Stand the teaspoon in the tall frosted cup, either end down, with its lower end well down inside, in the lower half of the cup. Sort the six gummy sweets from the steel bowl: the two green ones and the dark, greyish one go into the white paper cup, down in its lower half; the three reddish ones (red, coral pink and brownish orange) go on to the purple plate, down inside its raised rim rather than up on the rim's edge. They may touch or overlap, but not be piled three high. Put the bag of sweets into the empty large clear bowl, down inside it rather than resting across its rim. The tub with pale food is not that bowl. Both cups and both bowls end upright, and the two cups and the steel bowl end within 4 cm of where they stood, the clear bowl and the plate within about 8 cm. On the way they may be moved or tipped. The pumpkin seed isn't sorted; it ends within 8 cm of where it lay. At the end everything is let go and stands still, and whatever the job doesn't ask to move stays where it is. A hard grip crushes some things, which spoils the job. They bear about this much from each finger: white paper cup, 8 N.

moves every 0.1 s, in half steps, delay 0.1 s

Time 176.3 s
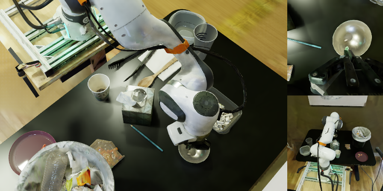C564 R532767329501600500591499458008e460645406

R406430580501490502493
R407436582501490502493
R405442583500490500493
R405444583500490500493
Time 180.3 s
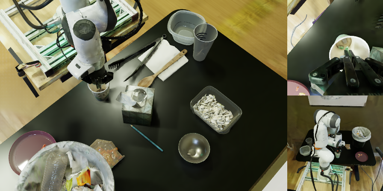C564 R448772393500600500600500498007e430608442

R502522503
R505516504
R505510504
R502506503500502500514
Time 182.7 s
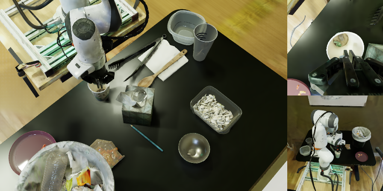C564 R450766391501600500600499496005e431607449

R521444428500472512500
R523470417503470512500
R522490411504470514500
R525504404505472513500
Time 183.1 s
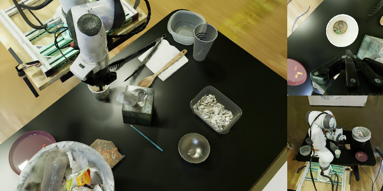C564 R453756381497600496599504509000e431605456

R528518405505472513500
R530526404505474513500
R529534402505474513500
R528538401505474513500
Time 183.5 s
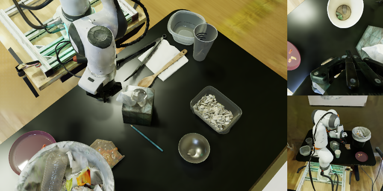C564 R458757368492600495597509524000e431608445

R525542400504474514500
R521546397502474515500
R521548400500474516500
R521550400500474516500
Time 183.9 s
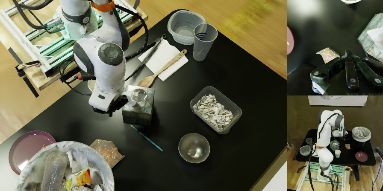C564 R463762354490599493592512538000e431614429

R521550400498474517500
R518550399497474518500
R517550398497472518500
R517550398497472518500
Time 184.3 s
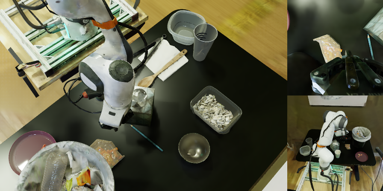C564 R467767343487599490587516547000e432620419

R508538422497478515500
R505534425497478515500
R501530430496480516500
R499526431496480516500
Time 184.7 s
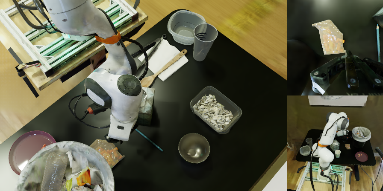C564 R471773333486598487581519556000e434628411

R496522445497484515500
R494520450497484515500
R493516456497486515500e528528481
R491514457497486515500
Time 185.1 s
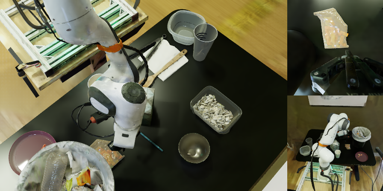C564 R473776328485598485578521559000e435631407

R493512460496486514500
R492510463496488514500
R491510464498488513500
R491510464496488514500
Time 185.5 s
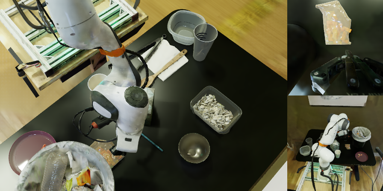C564 R474777324485597483575522562000e437633406

R489508465496488514500
R486508471498490513500
R487506478498492513500
R484504481498494513500
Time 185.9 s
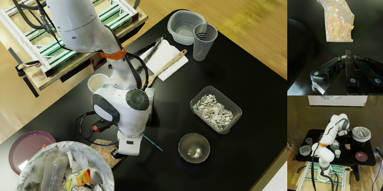C564 R475778322485597482573523564000e438635404

R484502484498494513500
R484500484498494513500
R482500485498494513500
R487500486499496510500
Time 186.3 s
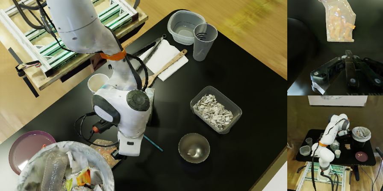C564 R474778321482597482572525565000e438636404

R492502491500498507500
R497502495
hold
hold
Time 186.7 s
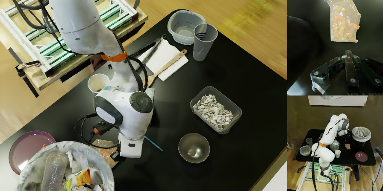C564 R473778320480596481570528565000e440636404

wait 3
R495520499
R492540493
R489556490
R492564486
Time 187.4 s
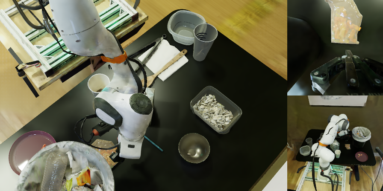C564 R472781320478596482570528566000e440638403

R498556485
R504548484496500493500
R507540484496502493500
R507534484496502493500
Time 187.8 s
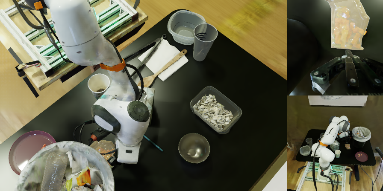C564 R469789319478596483569528567000e440643399

R501526495494502494500
R495518503494502494500
R486512515494502494500
R478510526497504495500
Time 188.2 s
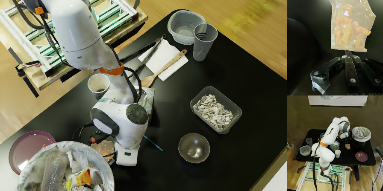C564 R468792317478596482569529567000e440645398

R474506536499504494500
R473502541499504494500
R474494543498504492500
R472490547498504492500
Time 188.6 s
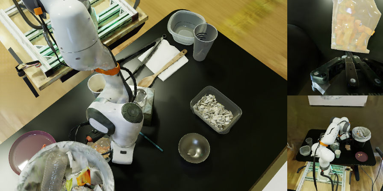C564 R464794320477596482568529567000e440645398

R467490551499504494500
R465490555499504494500
R466490557499504494500
R466490557500504493500
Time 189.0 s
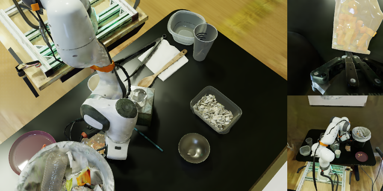C564 R459794323477596481568530567000e439643399

R469490558500504493500
R469490558499504491500
R469490558499504491500
R469490558499504491500
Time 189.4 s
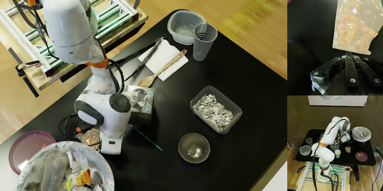C564 R454794328477596481568530567000e438640400

R469490558500504493500
R470490557500504493500
R470490557500506493500
R471490558500506493500
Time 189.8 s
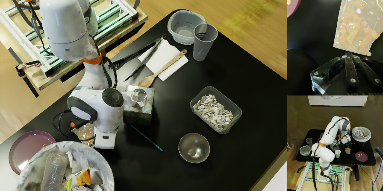C564 R448794333477596481568530567000e436638402

R483490550500506493500
R494490541499504491500
R508472534499504491500
R517452529498504492500
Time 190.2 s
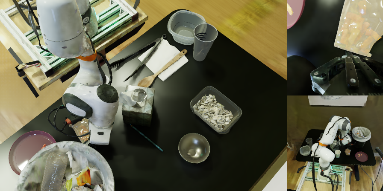C564 R445794336477596481568529567000e436636403

R524434530498504492540
R529420530499504494540
R510424538509500488540
R489434548521496485540
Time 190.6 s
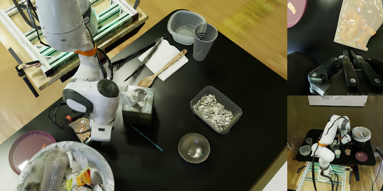C564 R448788336479596480568529567016e434632406

R471452549525494483540
R464464546521496485540
R470476540518496487540
R484480540515496489540
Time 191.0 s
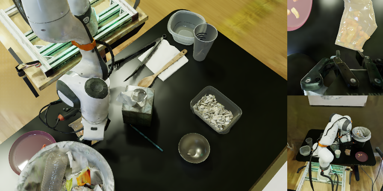C564 R444783339485598489568518571050e427628409

R491482536515496489534
R492480535513498490526
R492480530511498491517
R495480526508500493509
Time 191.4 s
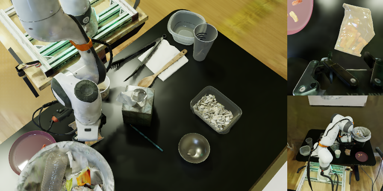C564 R441782341489599495566511574083e422627410

R500482523504502495500
R503482521
R503482521
R503482521
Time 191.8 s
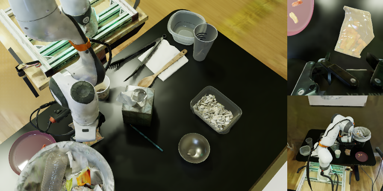C564 R441782342490599497566509575088e420627410

R501484518
R498488513
R499492505
R499498503
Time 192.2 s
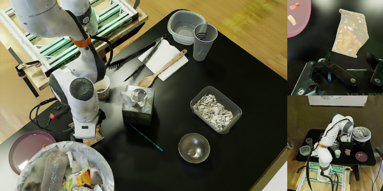C564 R441780344491600497567508574088e420625412

hold
R501504497
R502504496
R502504496
R502504496
R502504496
R502504496
R502504496
R502504496
R502504496
R502504496
R502504496
R501504495
R501502495
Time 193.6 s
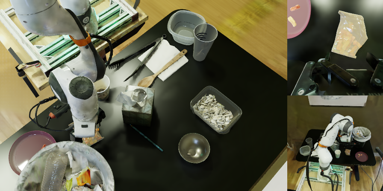C564 R441780345491600498567508574088e420625413

R501502497
hold
hold
hold
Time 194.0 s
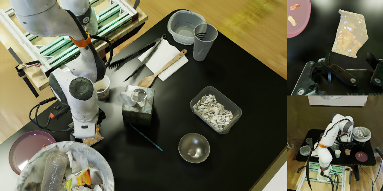C564 R441780344491600498567508574088e419625412

hold
R503504498500512500500
R505510497500524500500
R507514496500530500500
R505518497501528502500
R501520497501522502500
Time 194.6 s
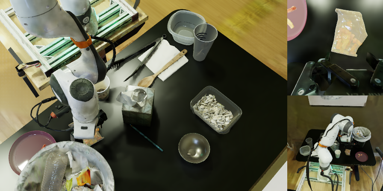C564 R442781344492600498573507568088e420626412

R497522499501518502500
R495522499501516502500
R495522499499514503500
R496522498499514503500
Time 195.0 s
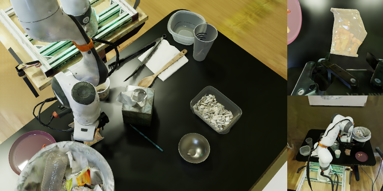C564 R443784344492600499577507563088e421628410

R496522498499510503500
R496522498498508501500
R495522496
R494520494
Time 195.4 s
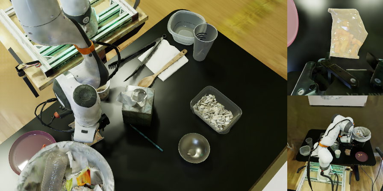C564 R442787345491600501580507560088e421630408

R496520493
R496522493
R496522493
R496524493
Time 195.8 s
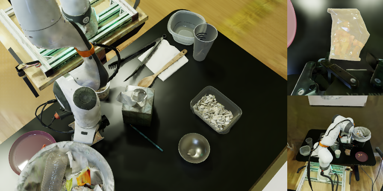C564 R442789345491600502580506560088e422631406

R496524493
R496524493
R496524493
R496524493
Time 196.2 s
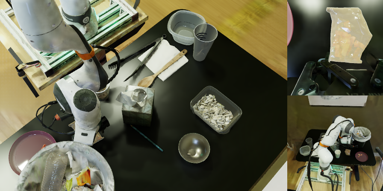C564 R442792345491600502580506559088e422633405

R495524491
R495518491
R498512492
R498506492
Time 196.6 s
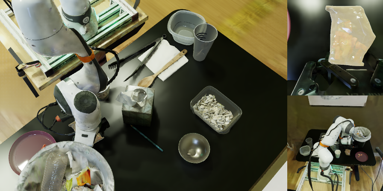C564 R441795345491600502580506559088e422635403

R499504494
R497502495
R497502495
R498502497
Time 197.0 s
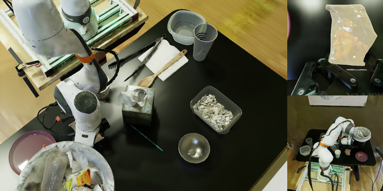C564 R442795344491600501580507559088e422635403

hold
hold
hold
hold
